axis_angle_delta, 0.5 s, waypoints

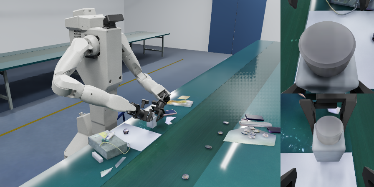R 507 -115 150, -1 80 -60, 100 1 0, 84. L 505 -23 100, 2 -82 -57, -100 -2 0, 54. Camera 1376 -1436 904, -54 77 -34, 82 57 0

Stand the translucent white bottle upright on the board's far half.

right position: -0.1 2.8 -1.8; rotation: -0.47 0.85 -0.22 0.3; gripper: 8.5
left position: 0.0 0.0 0.2; rotation: -0.73 0.34 -0.59 0.3; gripper: 4.8
